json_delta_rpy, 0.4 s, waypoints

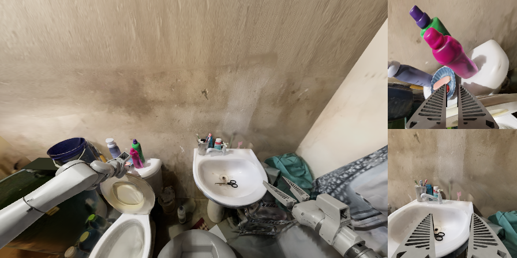R 341 -358 135, 95 19 -26, 19 -98 0, 93. L 518 464 27, 67 23 -71, -28 -80 -53, 26. Base. Camera 50 24 619, 84 0 -54, 0 -100 0

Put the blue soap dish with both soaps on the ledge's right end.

{"right": {"position": {"x": 0.0, "y": 0.1, "z": -0.1}, "grip": 0.79}, "left": {"position": {"x": 18.8, "y": 9.4, "z": -38.8}, "rotation": {"roll": 0.3, "pitch": 1.0, "yaw": 2.4}}, "base": {"forward": -0.2, "left": 0.2, "turn_left": 0.0}}
